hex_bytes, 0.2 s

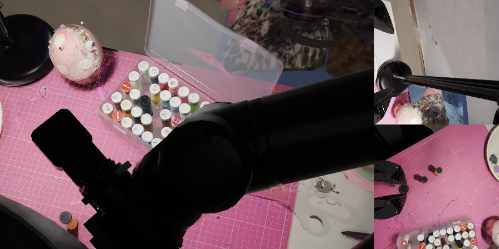R -102 710 158, -19 96 21, 73 0 69, 16. L -450 631 444, 38 59 71, 88 0 -47, 92. Camera 865, -1 92 39, 100 1 0

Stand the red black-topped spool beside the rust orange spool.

7CD8048A1800800800E6B800800800800800800000
